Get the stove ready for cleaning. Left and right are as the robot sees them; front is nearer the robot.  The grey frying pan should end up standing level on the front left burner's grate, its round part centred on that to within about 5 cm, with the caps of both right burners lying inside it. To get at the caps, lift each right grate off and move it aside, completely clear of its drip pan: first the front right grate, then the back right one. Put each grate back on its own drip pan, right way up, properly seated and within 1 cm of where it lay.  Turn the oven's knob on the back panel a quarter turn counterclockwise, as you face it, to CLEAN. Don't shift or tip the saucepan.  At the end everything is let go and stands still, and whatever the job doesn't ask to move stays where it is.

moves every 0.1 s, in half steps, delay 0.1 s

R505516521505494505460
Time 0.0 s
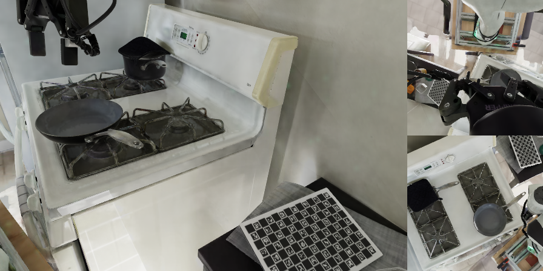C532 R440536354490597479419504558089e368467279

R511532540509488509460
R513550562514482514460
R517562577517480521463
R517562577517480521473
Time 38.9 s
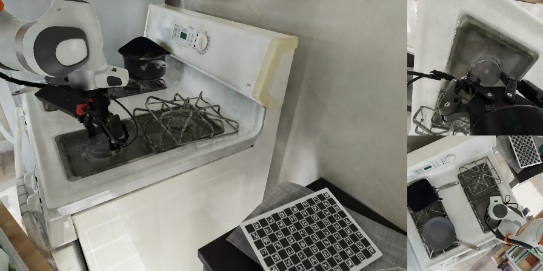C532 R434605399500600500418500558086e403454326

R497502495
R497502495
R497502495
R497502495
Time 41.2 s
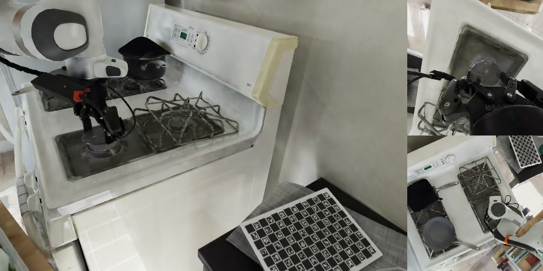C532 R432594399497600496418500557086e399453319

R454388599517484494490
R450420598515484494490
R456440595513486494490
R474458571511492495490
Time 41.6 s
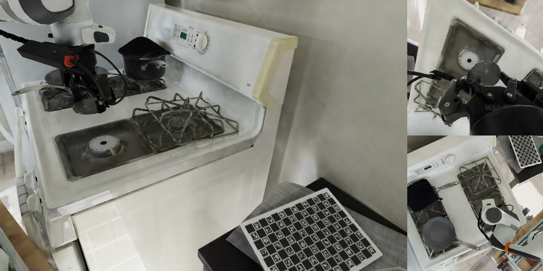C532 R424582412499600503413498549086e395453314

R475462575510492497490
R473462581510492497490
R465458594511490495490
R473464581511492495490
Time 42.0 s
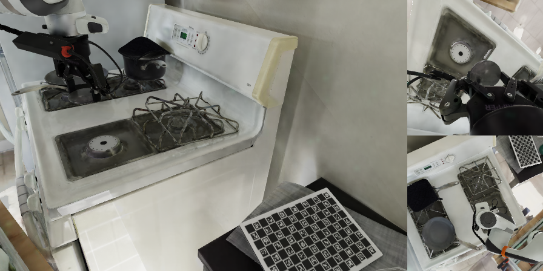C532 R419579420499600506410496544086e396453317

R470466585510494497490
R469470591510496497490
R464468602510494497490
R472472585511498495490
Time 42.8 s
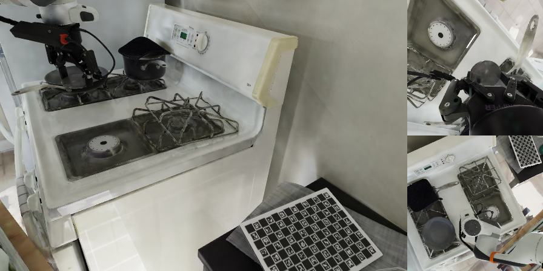C532 R407576439497600509406494535086e398455329

R477484596511500493490
R476486602511498493490
R468488613513498494490
R477486596513500494490
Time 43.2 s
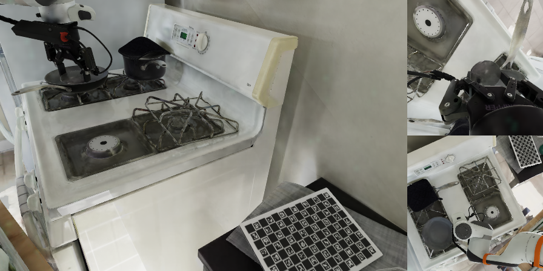C532 R402577449497600509405494532086e400457337

R474488599513500494490
R473488605513500494490
R468486617515500494490
R474482599515500496490
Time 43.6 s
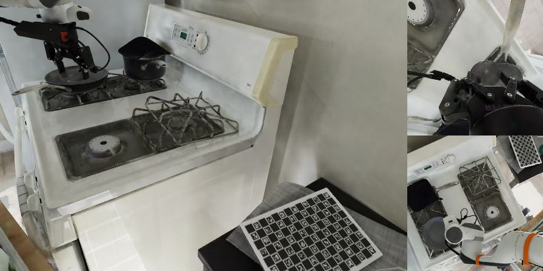C532 R397579458497599510405494530086e401460345

R470494597509500495490
R467504594505500495490
R473502581505502495490
R478512559497502495490
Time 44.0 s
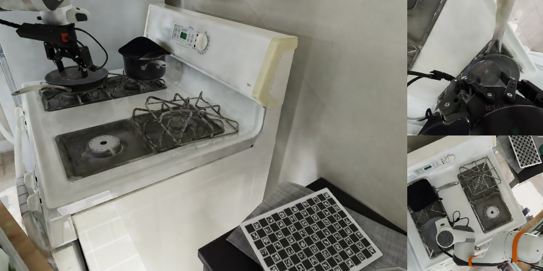C532 R391583467497599510404495528086e402464354

R484518540491504495490
R490518527489504494490
R492516525489504494490
R494508525493504495490
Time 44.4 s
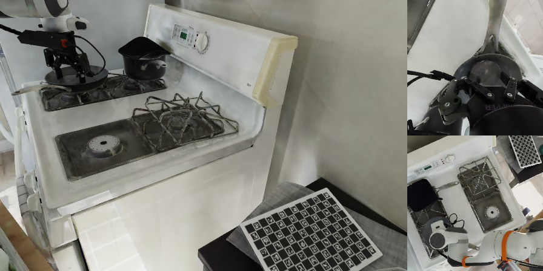C532 R388591468497600501404497527086e402469362

R500502528497504494490
R504494529501506492490
R506492527503506492490
R505488523505506493490
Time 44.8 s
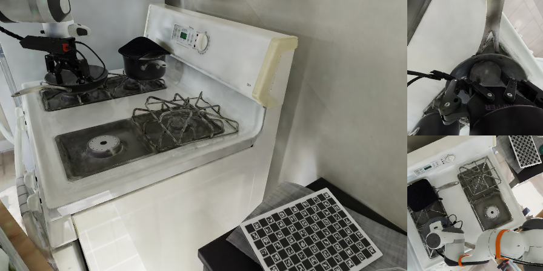C532 R387595469497600497404498527086e402472366

R507490521505504495490
R507492519505504495490
R507496519505504493490
R507496519505504493490
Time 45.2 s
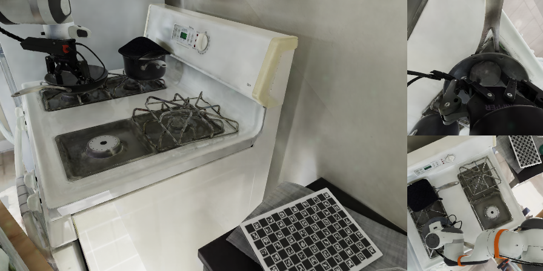C532 R387595469497600497404498527086e402472366

R507496519505504495490
R507496519505504495490
R507496519505504495490
R507496519505504495490
R507496519505504495514
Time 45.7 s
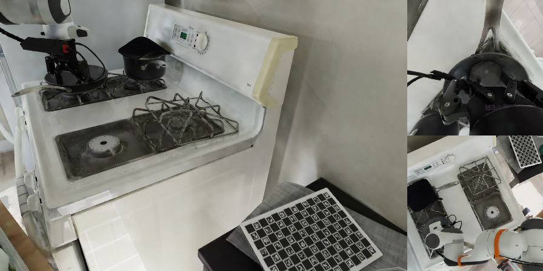C532 R387595469498600497404499527086e402473367

R508496517505504495500
R506496513505504497500
R503494510
R501490510
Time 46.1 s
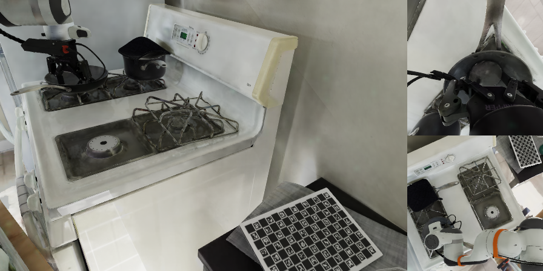C532 R388596470500600497404501529089e402473367

R501490508
R499490506
R499492504
R500494500
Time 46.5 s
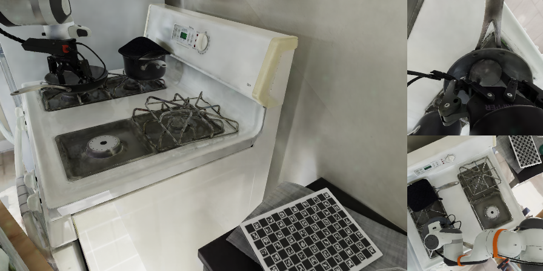C532 R388596471500600499404501530089e402473367

R500494498
R501494496
R501496496
R501496496
R501496496
R501496496
R501496496
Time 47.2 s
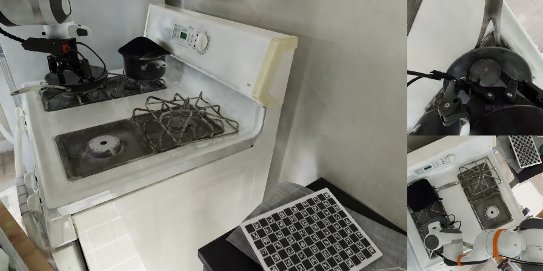C532 R388595472500600499404500530089e402473367

R501498494
R501500494
R499500494
R499500494
R501500496
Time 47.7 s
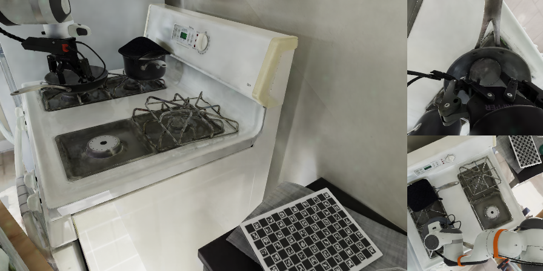C532 R388595472500600499404500530089e402473367

hold
hold
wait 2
R502474502504500501500
R504448503506500501500
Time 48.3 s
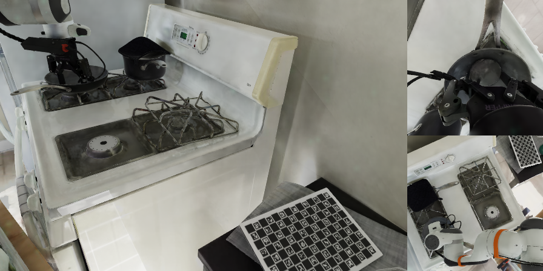C532 R388595471500600499404501530089e402472366

R517412508520500503500
R529384512532500502500
R550400489528502504500
R564428460516504502500
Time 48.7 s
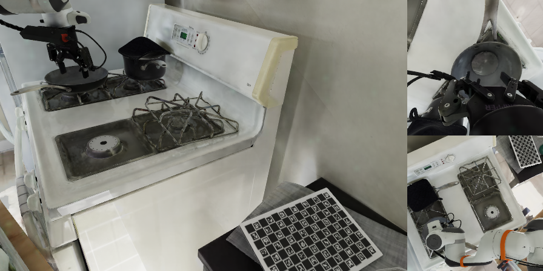C532 R392581475500599511405497531089e402467359

R573456442506504503500
R551480453
R551488455500504502500
R553490453500504502500
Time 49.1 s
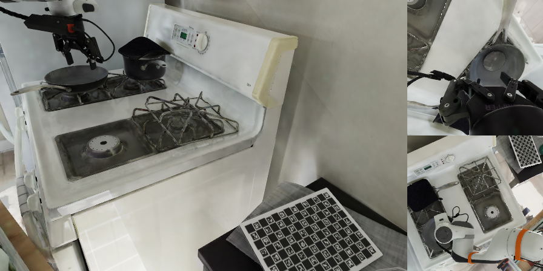C532 R402575467501599513406496534089e403461349

R562488448498506502500
R552488459
R557486455498504502500
R559486452495504503500
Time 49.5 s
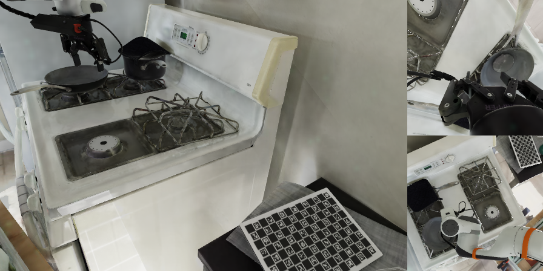C532 R411574460501599512408497538089e403459344

R566484445494506503500
R553486453495504503500
R557486453495504503460
R559488452495504505460
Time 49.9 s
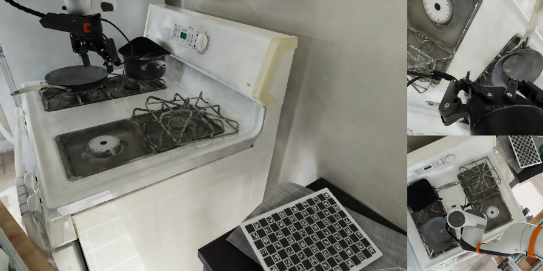C532 R421573454501599510409497542086e404458340

R570490445493504505460
R556490457493502505470
R560492460495502505479
R562494462497502506489
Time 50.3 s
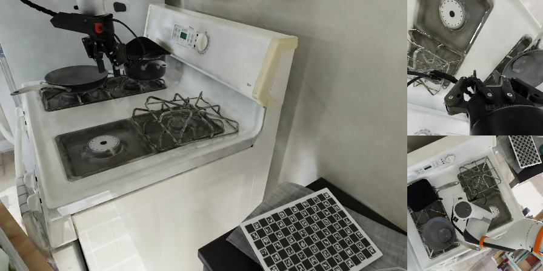C532 R431572447501600509411497545047e404457336

R573498458497502506500
R559498466497500506500
R563500468497500506500
R565500471499500508500
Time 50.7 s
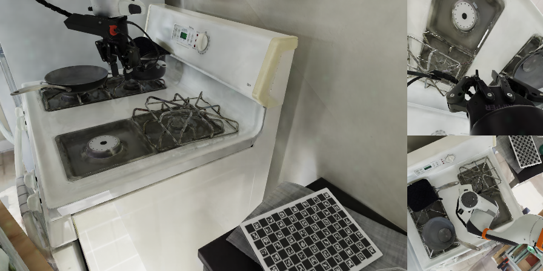C532 R442572442500600508412496547045e405456334

R575502470499500508500
R560502476499500508500
R564504477499498508500
R566506477501498508500
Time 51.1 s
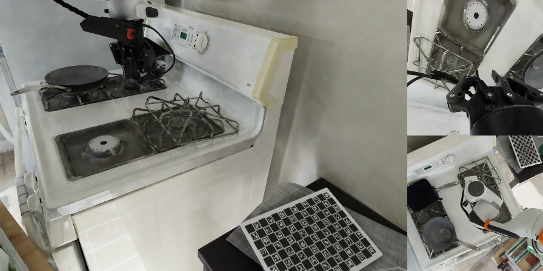C532 R452573437498600509413494549045e407456334

R576508476501498508500
R563508483499500508500
R567512485499500508500
R572512488501500508500
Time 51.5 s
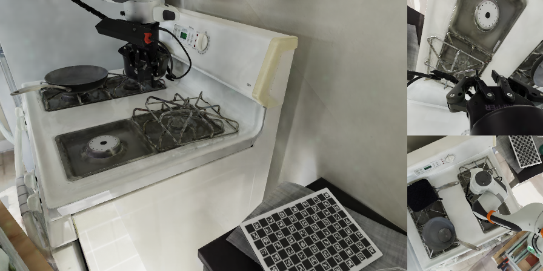C532 R463573432497599510414492550045e409456333

R583514487501498510500
R572510494501498508500
R576512494499498508500
R577512495499498508500
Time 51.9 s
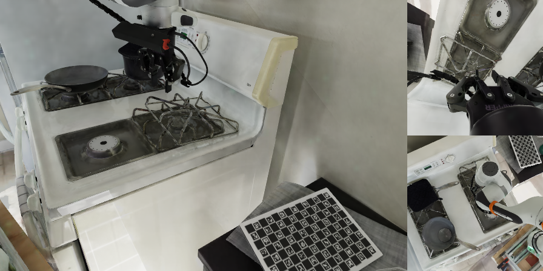C532 R473574428495599511415490551045e412457334

R586512492501498510500
R573512496501498510500
R575512496501498510500
R569512498501498508500
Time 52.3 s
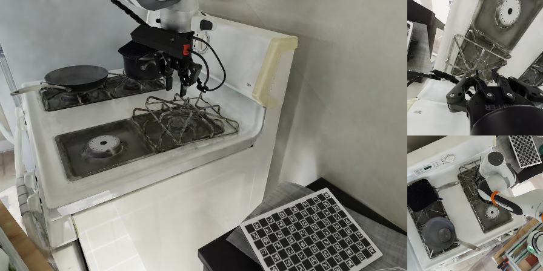C532 R484575424493599512416488552045e416458336

R567512499501498508500
R561510500499498508500
R552510503499498508500
R543508508499498506500
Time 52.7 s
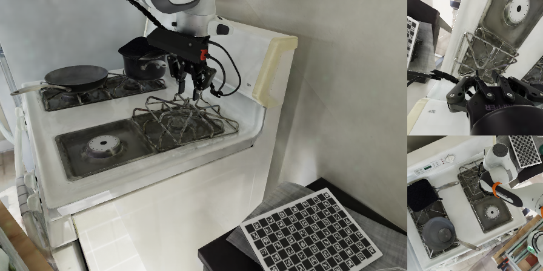C532 R492576421491599512416486553045e420460337

R537508509501496506500
R533508509501496506500
R531506508499496506500
R529506508499498506500
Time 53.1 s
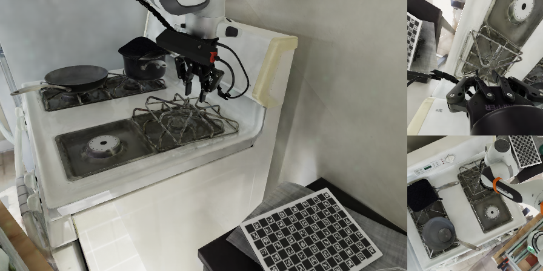C532 R496577420491599513417485553045e422461338

R529506508499498506500
R527506508499496506500
R523506509499496506500
R519506511501496506500
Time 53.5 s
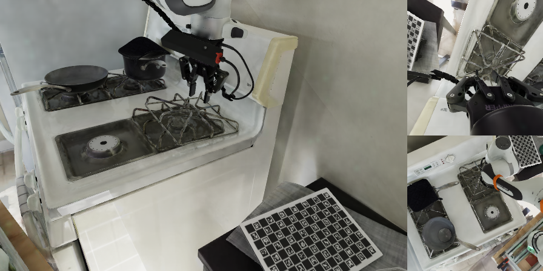C532 R498577420490599512417485554045e423461339

R512506514501496504500
R510506514
R510506514
R510506514
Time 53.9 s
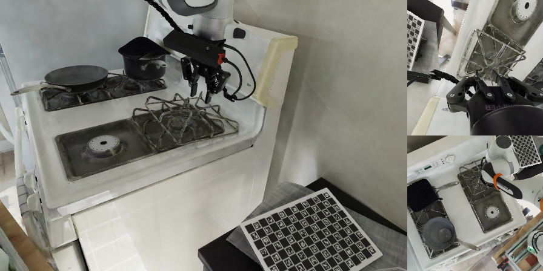C532 R499577420490599513417484553045e424462339

R509506511
R507504509
R505502505
hold
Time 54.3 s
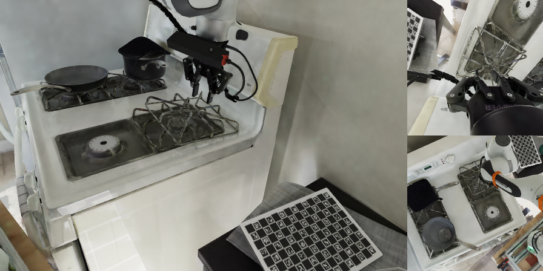C532 R500578421488598513416483552045e425463341

hold
R496498499
R496498499
R496498499
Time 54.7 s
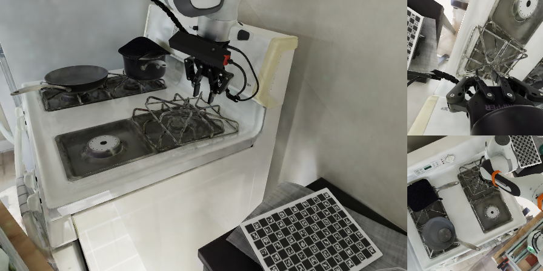C532 R501578421488598513416483552045e426463341

R496498497
R496498497
R498498498
R498498498
R496498497
R496522501
R493540505
R493548505
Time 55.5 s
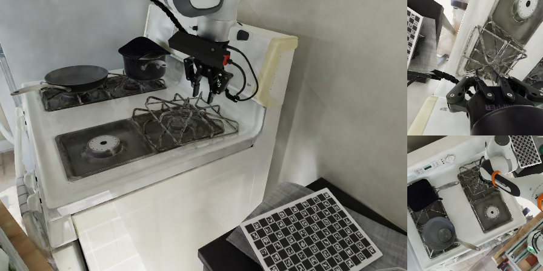C532 R500579421487598513416482552045e426463342

R499554510
R502554512
R506550513
R506542513
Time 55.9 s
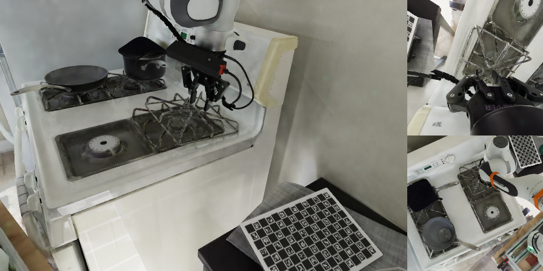C532 R498585421486598512417482552045e427464343

R507534511
R507530511
R505530511
R504530513
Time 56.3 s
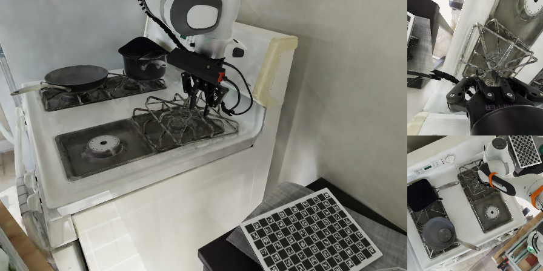C532 R498588422486598511417482553045e428466345

R504532513
R504526513
R503522510
R503520508
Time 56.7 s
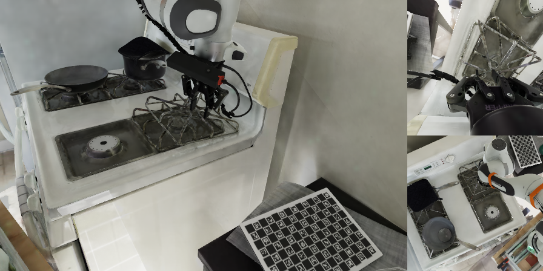C532 R498590422487598512417482553045e428466346

R501518506
R501518506
R501518506
R501516506
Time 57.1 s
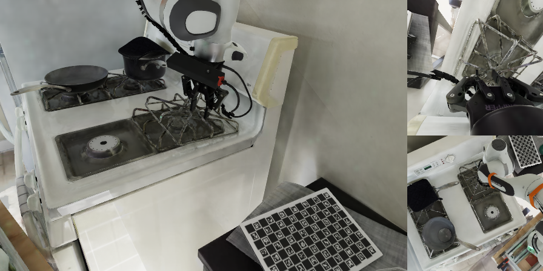C532 R498591423487598512417483552045e429466346

R501512504
R504502503
R506496501
R506492499
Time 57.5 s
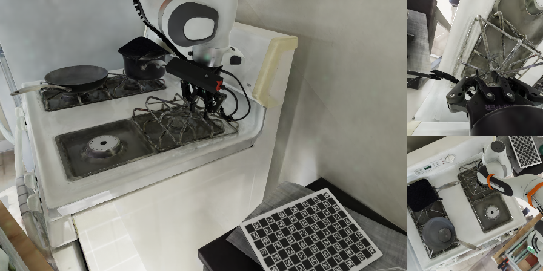C532 R498593423488598512416483552045e429467347

R504492499
R502492500
R500494502
R498494502
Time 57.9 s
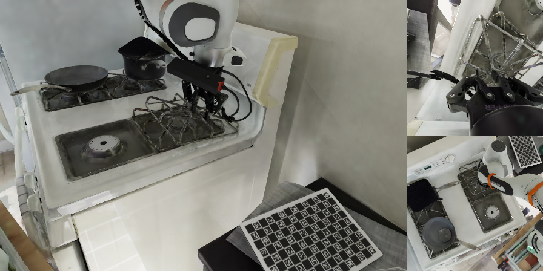C532 R499593423488598513416483552045e430467346

R498494502
R498496500
hold
hold
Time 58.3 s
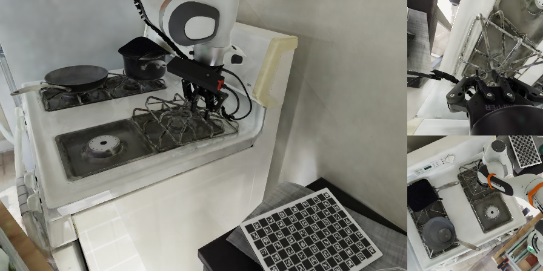C532 R499592424488598513416483552045e429467346

hold
hold
R498500498500500502460
R498500498500500502460
R498500498500500502460
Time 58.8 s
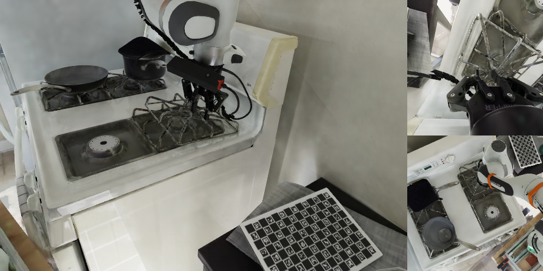C532 R499592424488598513416483552033e429467346

R498500498498500502467
R498500498498500502476
R498500498498500502484
R498500498498500502484
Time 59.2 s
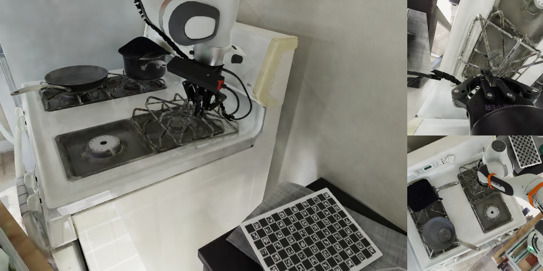C532 R499592423488598513416483552016e429467346

R498500498498500502484
hold
hold
hold
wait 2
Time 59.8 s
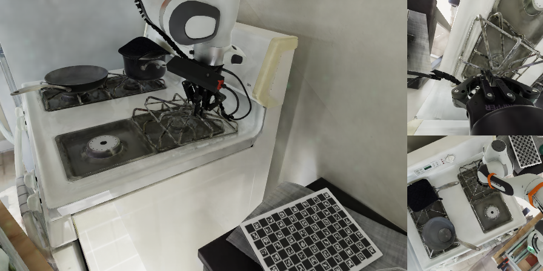C532 R498592423487598513416482552016e429467346

hold
hold
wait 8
R500472500501500496490
R494446497499500494490
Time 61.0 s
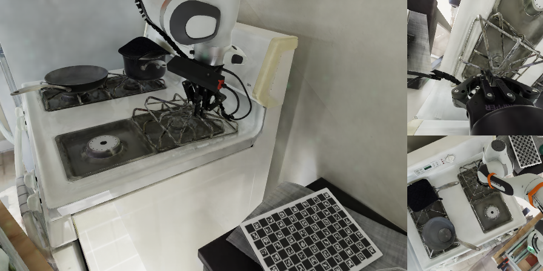C532 R499592423487598512416483552016e429466346

R470420486499502490490
R441398476500502488490
R412412462501502490490
R392436449501502492490
